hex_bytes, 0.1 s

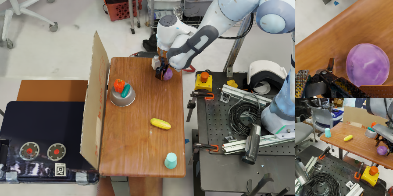R 92 1218 884, 4 100 0, -56 2 -82, 88. Camera 1250, 0 85 52, 100 0 0

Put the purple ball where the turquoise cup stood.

8008008007F780A7FE752
